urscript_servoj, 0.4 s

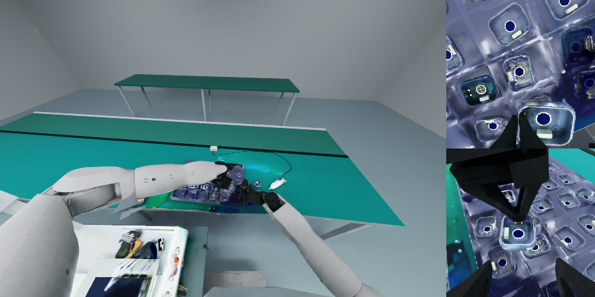R joints 1 -27 28 103 -12 -20 30, 501 -10 99, 47 78 -41, 86 -52 -1, 56. L joints 69 39 -99 -99 123 45 -50, 533 57 97, 14 -10 -99, -49 -87 1, 4. Torso joints -239. Base. Camera 158 59 777, 72 0 -70, 0 -100 0
servoj([0.0186, -0.4788, 0.4835, 1.8041, -0.2059, -0.3545, 0.5316]) # right
rq_move(96) # right
servoj([1.2041, 0.6769, -1.7292, -1.7271, 2.1411, 0.7836, -0.8737]) # left
rq_move(245) # left
set_torso([-0.239])
set_base([0.000, 0.000, 0.0000])

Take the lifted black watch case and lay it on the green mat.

servoj([0.0174, -0.4775, 0.4866, 1.8037, -0.2033, -0.3508, 0.5325]) # right
rq_move(91) # right
servoj([1.2065, 0.6758, -1.7292, -1.7258, 2.1411, 0.7851, -0.8737]) # left
rq_move(255) # left
set_base([0.000, 0.000, 0.0002])
